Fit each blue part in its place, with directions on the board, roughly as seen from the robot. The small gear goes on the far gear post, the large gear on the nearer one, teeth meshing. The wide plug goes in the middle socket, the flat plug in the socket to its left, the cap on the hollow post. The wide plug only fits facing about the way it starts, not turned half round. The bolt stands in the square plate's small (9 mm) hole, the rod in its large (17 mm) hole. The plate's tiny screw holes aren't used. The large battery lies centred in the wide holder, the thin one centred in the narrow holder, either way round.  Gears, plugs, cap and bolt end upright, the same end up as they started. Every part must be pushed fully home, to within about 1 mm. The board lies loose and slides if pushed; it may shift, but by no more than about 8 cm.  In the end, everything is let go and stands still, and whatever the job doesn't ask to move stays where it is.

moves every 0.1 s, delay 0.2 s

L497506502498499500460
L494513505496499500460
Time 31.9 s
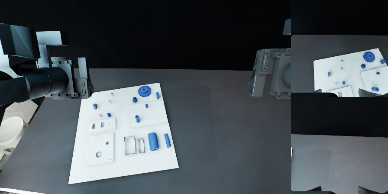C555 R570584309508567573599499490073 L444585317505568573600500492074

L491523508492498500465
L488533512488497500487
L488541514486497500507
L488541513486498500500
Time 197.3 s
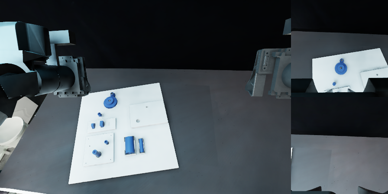C555 R570584309508567574599499490073 L445587320503570571600500495030

L496493489502502500500
L497494488
L498495487
L500495487
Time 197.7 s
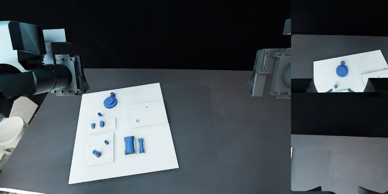C555 R570584309508567574599499490073 L443586321504569573600500494030

L500495487
L499495487
L499496488
L499500491
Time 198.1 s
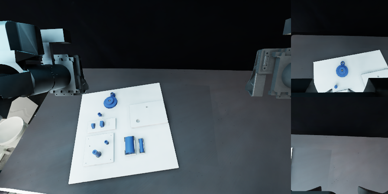C555 R570584309508567574599499490073 L443585320505567574600500493030

L499505493
L499508494496500501500
L499507495497500501500
L500504497
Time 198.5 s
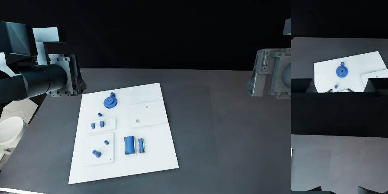C555 R570584309508567574599499490073 L443584318505567574600500493030

hold
hold
hold
hold
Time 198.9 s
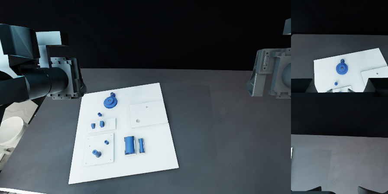C555 R570584309508567574599499490073 L443585317505568573600500493030

hold
hold
hold
L499499501
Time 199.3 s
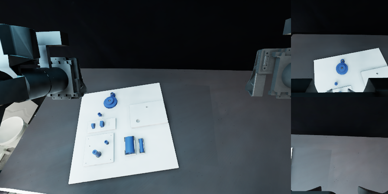C555 R570584309508567574599499490073 L443585317505568573600500493030

hold
hold
hold
hold
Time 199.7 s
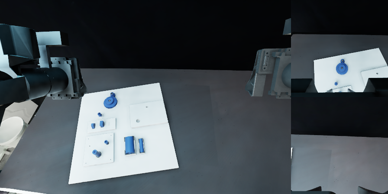C555 R570584309508567574599499490073 L443585317505568573600500493030

hold
hold
hold
hold
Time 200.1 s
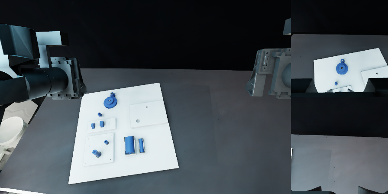C555 R570584309508567574599499490073 L443585317505568573600500493030

done
